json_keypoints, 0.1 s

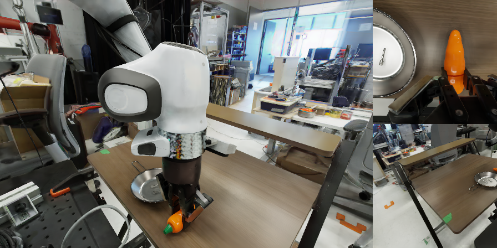R 461 -104 20, -2 -2 -100, 11 -99 1, 29. Camera 276 -330 356, 60 70 -37, 76 -65 1
{"arm": {"points": [462.8, -101.8, 139.6, 457.9, -79.3, 19.3, 463.4, -128.0, 19.9]}}

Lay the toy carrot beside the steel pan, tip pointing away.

{"arm": {"points": [471.4, -100.7, 143.5, 466.9, -64.2, 23.5, 475.1, -137.5, 23.5]}}
